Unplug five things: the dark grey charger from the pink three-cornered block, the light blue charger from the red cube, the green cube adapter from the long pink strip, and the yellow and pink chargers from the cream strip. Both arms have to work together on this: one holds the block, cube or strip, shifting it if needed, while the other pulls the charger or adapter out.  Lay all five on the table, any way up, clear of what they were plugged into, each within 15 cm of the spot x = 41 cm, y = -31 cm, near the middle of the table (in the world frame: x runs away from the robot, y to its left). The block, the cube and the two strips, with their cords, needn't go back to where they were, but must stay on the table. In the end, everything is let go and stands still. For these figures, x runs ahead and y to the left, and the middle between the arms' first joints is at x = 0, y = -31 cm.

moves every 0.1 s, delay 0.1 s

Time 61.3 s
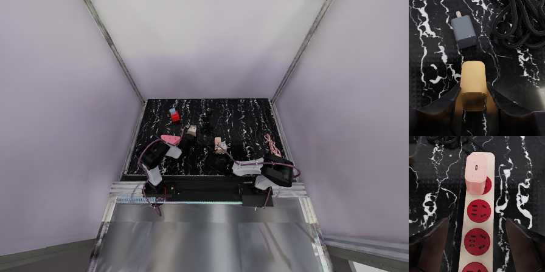C559 R525728353498538592600497504075 L479737388523542588597501474027

L499497504503502499490
L499497504503502500490
L498497504503502500490
L498497504
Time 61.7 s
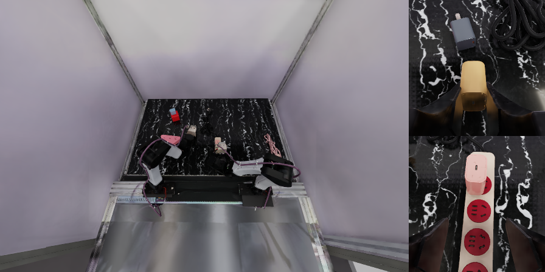C559 R525728353498538592600497504075 L480737389523541588597501474027

L499497503
L499497502
L500497502
L500497501
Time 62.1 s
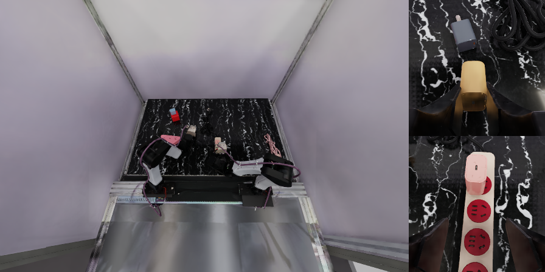C559 R525728353498538592600497504075 L479737389525540588596502472027

L500497501
L501497501
L501497501
L501497501
L501497501
L501497501
L501497501
L501497501
L501497501
L501498501
L501498501
L501498501
L501498501
L501498501
L501498501
L501498501
R501503503500503500500 L500498501500499499537
R502506507500506500500 L500498501500499499537
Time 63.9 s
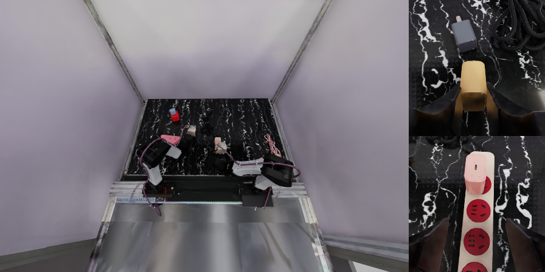C559 R525728353498538592600497504075 L479737389525540588596502472028

R502515513500507500500 L500489498500500499534
R502524518500506499500 L499481494
R503527518501503498500 L501472490494499500500
R500523517 L502468486488498501500
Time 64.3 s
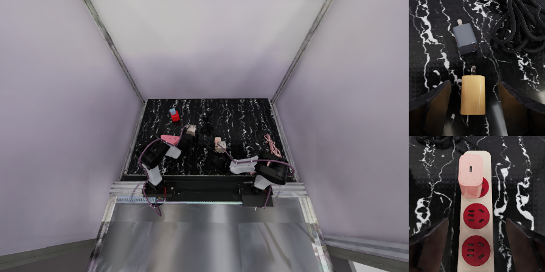C559 R526733356504539592600497497075 L479734389525539589596502472063

R497517513 L505479485479497502500
R498516508 L506494483472496504500
R500514503 L504513479465496506500
R501513499499497499500 L502525475461497508500
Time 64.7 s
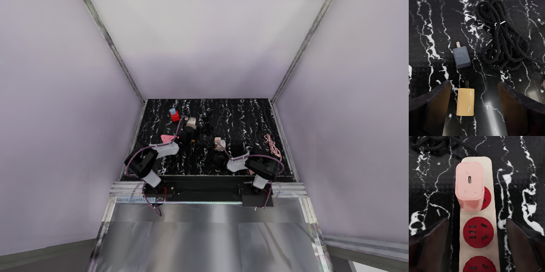C559 R525736361505537593600499495075 L482719391523545586597495476063

R502511497498497498500 L504528472460497507500
R504512495498497497500 L506531470459497507500
R505513495497497496500 L510530466459497507500
R505513495497498496500 L514525464459497507500
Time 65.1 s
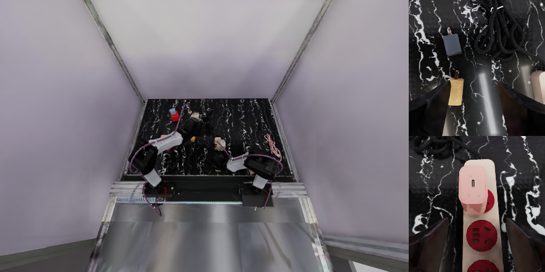C559 R524736362504536593600501495075 L486720390519567572598492482063

R504512496497498496500 L523519462461497506500
R503508497498499498500 L530515459462497506500
R502504498 L523515458467498506500
L522514457471498506500
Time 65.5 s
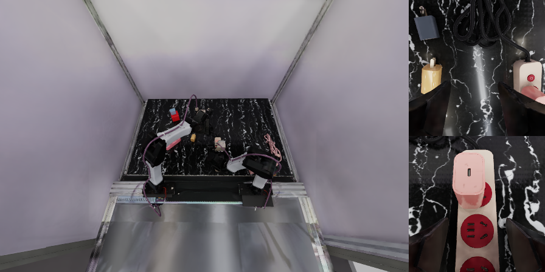C559 R526739361504538592600497497075 L497720388517584552598489487063

L521511457473497506500
R499498501 L529506461475497506500
L521507467480497506500
L521510464480498507500
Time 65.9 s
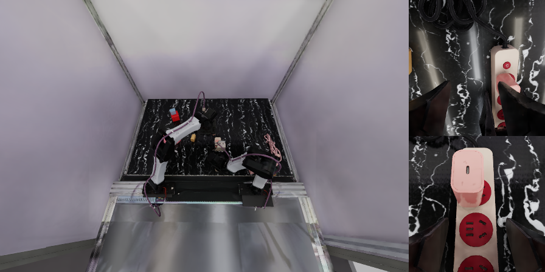C559 R526739361504539592600497497075 L508719383516591539599487490063

L519512462479497508500
L523509466480497507500
L520517468480497509500
L512524465480498511500
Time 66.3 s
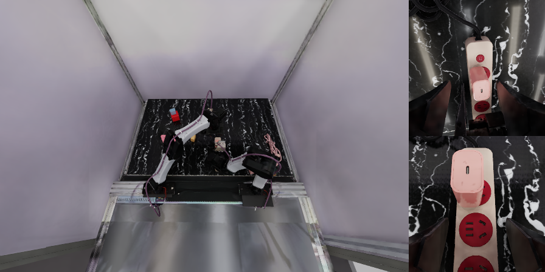C559 R526739361504539592600497497075 L520719379515594530599487493063

L505527467481498512500
L494528470483498512500
L487525473485499511500
L485521476487499510500
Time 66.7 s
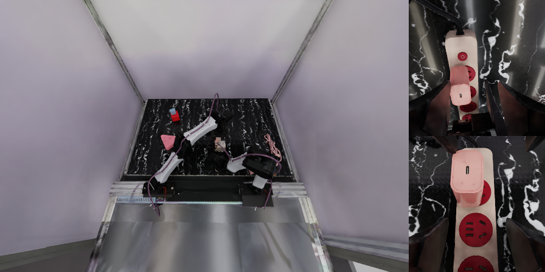C559 R526739361504539592600497497075 L526725376510597521599491494063

L487518480489499509500
L488519481490500508500
L489519482490500508500
L489518482490500508500
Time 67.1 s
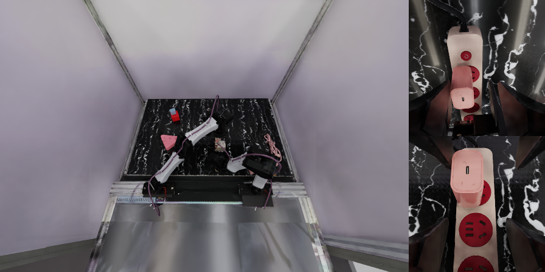C559 R526739361504539592600497497075 L525728374507598518600493495063

L489519482490500508500
L489518483490500508500
L489514482491500507500
L490508483492500506500
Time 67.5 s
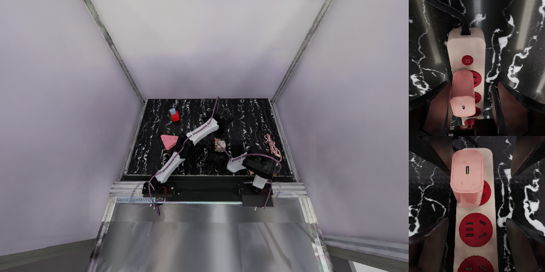C559 R526739361504539592600497497075 L525732374505599516600496495063

L490506483492500505500
L490506483492500505500
L490506483492500506500
L490506484493500506500
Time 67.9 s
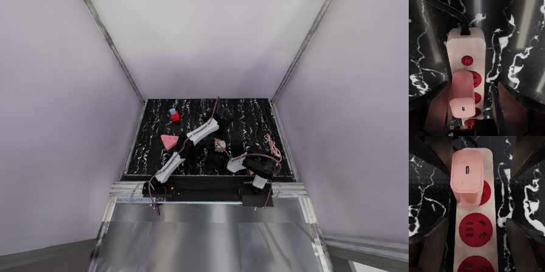C559 R526739361504539592600497497075 L525732374505599515600496495063

L491506488494500505500
L493504492496500503500
L496502495
L498502498
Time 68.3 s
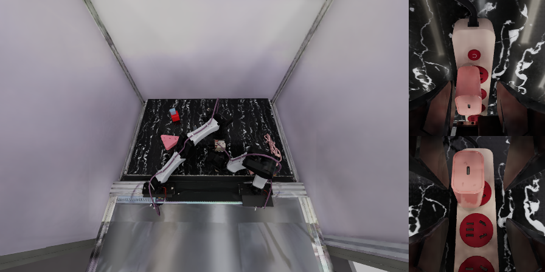C559 R526739361504539592600497497075 L523733371502599511600499496063

hold
hold
L501498501
L501497501
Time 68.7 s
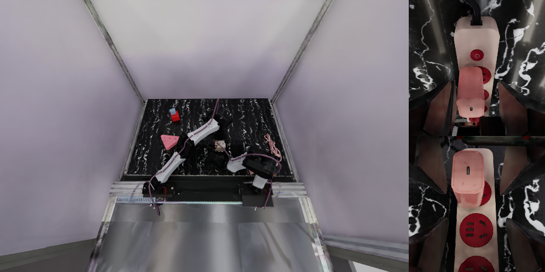C559 R526739361504539592600497497075 L522734370500600509600500496063

L502497502
L501497502
L501497501
L501497501
L501497500
L500497501
L500497501
L500497501
L501497501
L501496501
L501496501
R500500500500500500460 L499495501501500500460
R500500500500500500460 L498493501501500500460
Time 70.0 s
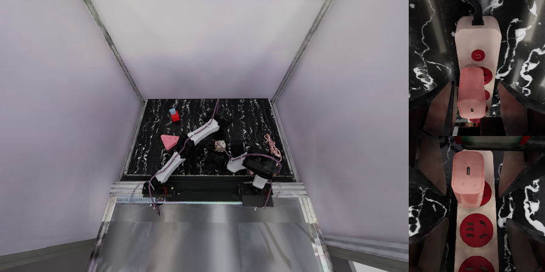C559 R526739361504539592600497497069 L522735370500600509600501496057

R504508495497499496460 L498493501501500500460
R508516491494497493460 L499493501501500499473
R513524486491496490460 L500493501501500499473
R517532482488495487460 L500494501501500499473
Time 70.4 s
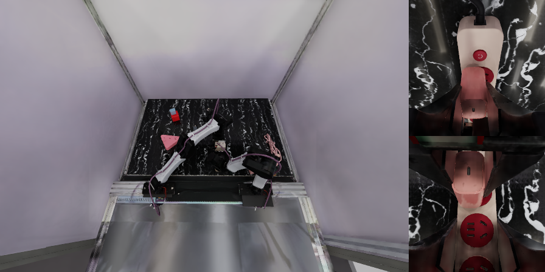C559 R526739361504539592600497497047 L522735370499600509600501496027

R517531482488495487490 L500488500
R517531483488495487490 L500482500502500498490
R516530483489495488490 L501475501503500497490
R516530483489495487490 L501468501504500496490
R516530483489495488490 L501461502505500494490
R517530483489495488490 L501455502506500493490
R517530484489495488490 L501452502506500492490
R516531483489495487490 L502449501507500492490
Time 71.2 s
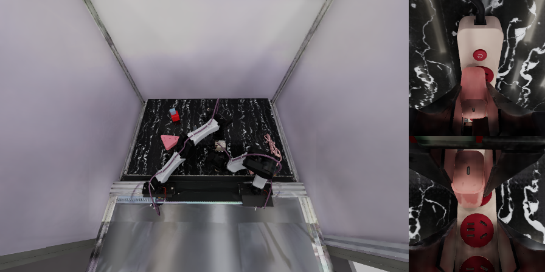C559 R526738361504538592600498496047 L522734370500600509600500496027

R513527486490496490490 L501453500506500492490
R510525488491496491490 L501457500505500493490
R508522490493496492490 L501460499505500493490
R506516492495497494490 L501477501503500496490
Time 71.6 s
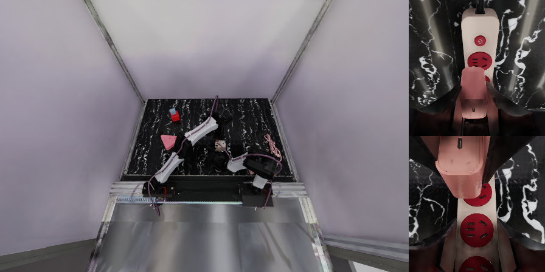C559 R526739361504539592600497497046 L522724370505599513600496496027

R504513494496497496490 L501496500
R503511495497498497490 L500506499
R502509496498498498490 L501507500
R500507498499499499490 L501509500
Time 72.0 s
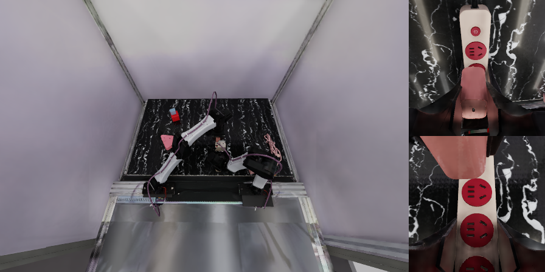C559 R526739361504539592600497497046 L522718370508598516600493496027

R499504499500499499490 L501510500
R497502500501499501490 L500509500
R498502501 L500505500
R498502501
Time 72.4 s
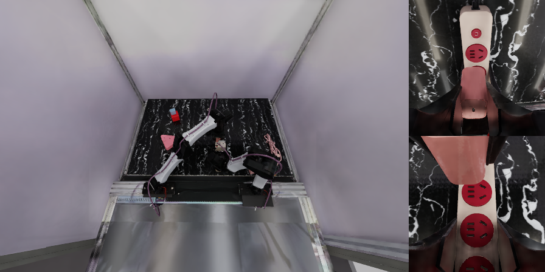C559 R526739361504539592600497497046 L522720370506599515600494496027

R498502501
R497502500
R497502500
R497502500
R498503500
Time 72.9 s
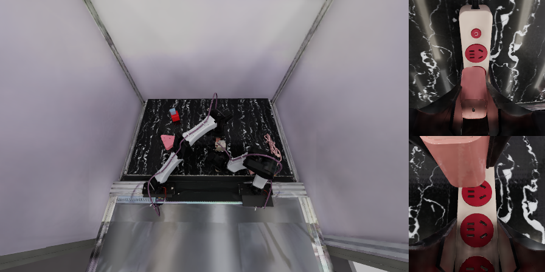C559 R526739361504539592600497497046 L522721370506599515600494496027

R499503500
R500502499
R501502499
R502503498
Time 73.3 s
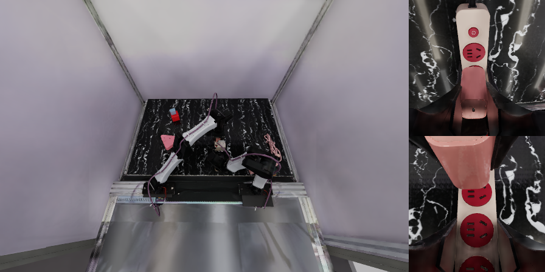C559 R525739361503538592600499497047 L522721370506599515600494496027

R503503499
R503503499
R503503499 L501498501
R502503498 L501498501
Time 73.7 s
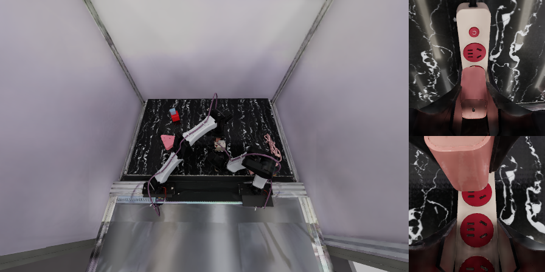C559 R525739361503538593600499497046 L522721370506599514600495496027

R502503498 L501498501
R502503498 L501498501
R503503499 L501498501
R502503498 L501498501
R502503499 L501498501
R501502499 L501498501
R502502499 L501498501
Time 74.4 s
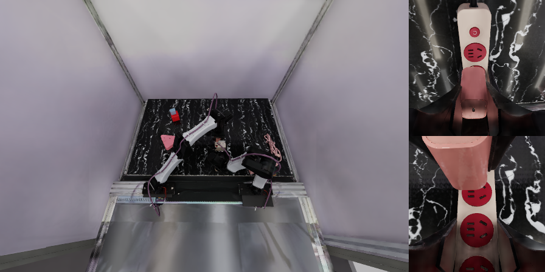C559 R525739361503538593600499497046 L522721370506599514600495496027

R501502499 L501498501
R501502499
R501502499
R501502499
R501501499 L499502499
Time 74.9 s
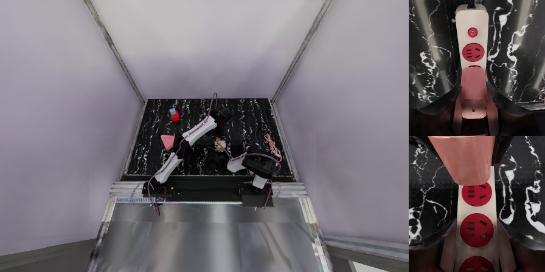C559 R525739361503538593600499497046 L522720370507599515600494496027

R501501499 L499501499
L492500503503501500490
L485497507506501499490
L473500515511502498490
L467492527518503495490
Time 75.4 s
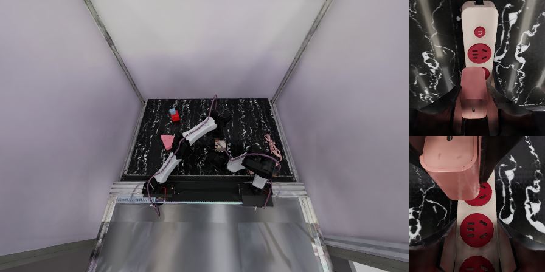C559 R525739361503538592600499497046 L519725368504599512600497495027

L469488536522503493490
R507499505 L470491542528504493490
R513498511 L471498542532506494490
R512498510 L479500532526506496490
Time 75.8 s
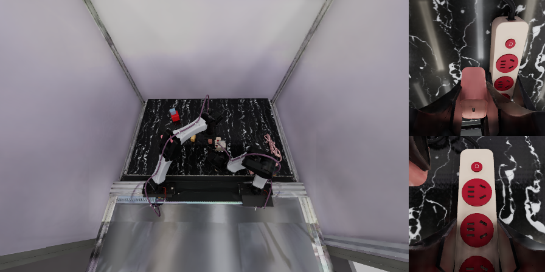C559 R526739362504538592600499497046 L508726373507596525600494494027

R520497517500500499490 L486495532527506496490
R524496523 L494489535530506495490
R524496523 L492491528527505496490
R527496526 L491488525526504497490
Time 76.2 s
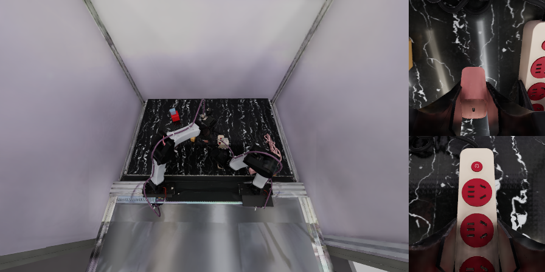C559 R533739367506539592600498494046 L502729377511590542599494487027

R525495527501497499490 L496485525527503496490
R528495530501497499490 L495485524528503496490
R520495523501497499490 L496485520523502497490
R519495523502496499490 L500483519523503497490
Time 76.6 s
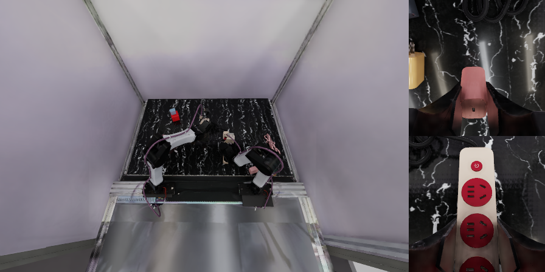C559 R543739375509540591600498491047 L498731380514581556598495483027

R519495525503496500490 L502482518524503497490
R525495531503497500490 L499484515526503497490
R520495525503498500490 L500484512522502498490
R520494526503497499490 L502482514522502497490
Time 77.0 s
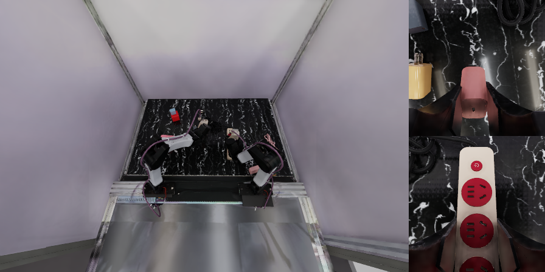C559 R551739382508541591600499491046 L497732383516572567598497479027

R520494528503497499490 L503480515523502496490
R526494536503497500490 L500483513524503496490
R521494530503498499490 L500483511520502497490
R520494530503498499490 L502482512520502496490
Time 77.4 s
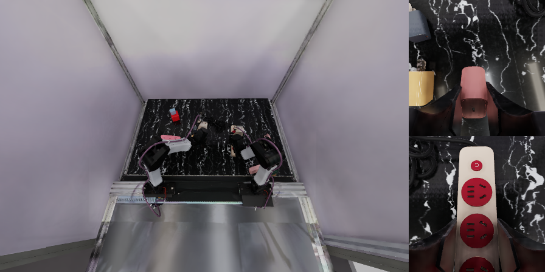C559 R559739389508541591600499491047 L496733384519563576597499476027

R520494530502498499490 L503481513521501496490
R527493537503498500490 L500486510521501496490
R533494540 L499492509519501497490
R533494540503499499490 L500497509518501497490
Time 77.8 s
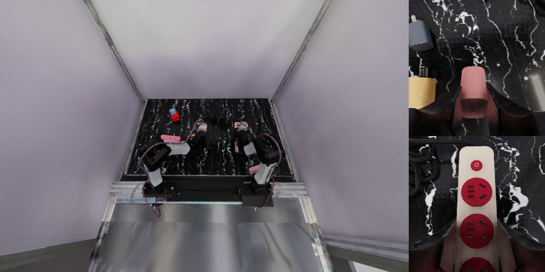C559 R566739396508541591600499491046 L496733385522552582596500474027

R526494534503499499490 L501499509516500498490
R522494531 L501505507512500499490
R519494528 L500504505509500499490
R519494526 L500501504507499499490
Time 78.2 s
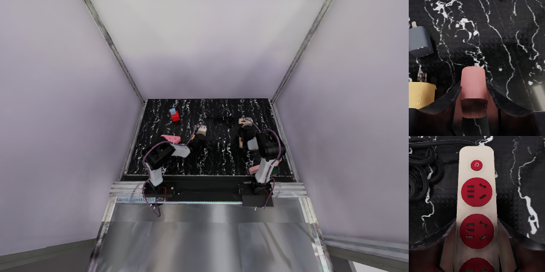C559 R575740405509541591600499491046 L496735386524544586596501472027

R514494521 L499499503506499499490
R513494518 L498499502505499500490
R511495516 L498499501505499500490
R512495517 L497500500504499500490
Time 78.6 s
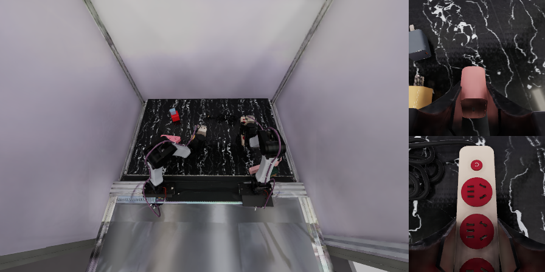C559 R579740409508541591600499492047 L497735387525542587596500472027

R512495517 L496501500504499501490
R511495515 L496501499503499501490
R511496514 L497501500503499501490
R511497514502502500490
